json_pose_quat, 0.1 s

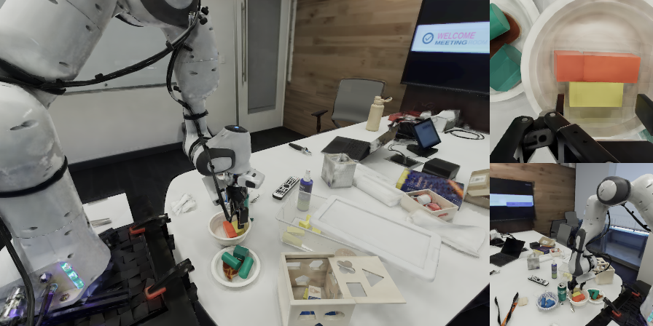R 451 81 68, -2 1 -100, 17 99 1, 72. Camera 133 -493 636, 46 76 -46, 85 -52 0
{"arm": {"position": [0.451, 0.081, 0.068], "rotation": [0.009, -0.083, -0.996, -0.004], "gripper": 0.072}}

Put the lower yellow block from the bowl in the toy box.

{"arm": {"position": [0.455, 0.082, 0.056], "rotation": [0.001, -0.083, -0.997, -0.004]}}
